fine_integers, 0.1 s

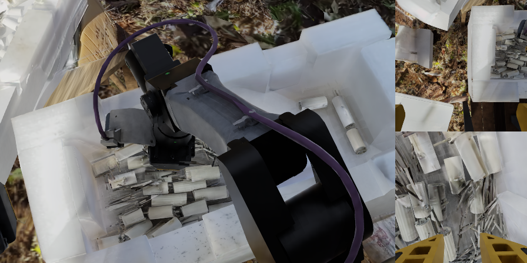R 409 -62 76, 14 10 -98, 93 -35 10, 27. L 279 193 377, 47 -1 -88, 0 -100 2, 93. Camera 67 8 887, 40 -14 -91, -33 -94 0
40927,-6201,7576,-25616,-17963,-2744,2720,27927,19348,37747,30324,142,7549,9300

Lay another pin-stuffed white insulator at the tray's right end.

39701,-4883,5802,-24694,-18135,-1749,2704,27927,19340,37771,30316,145,7562,9300
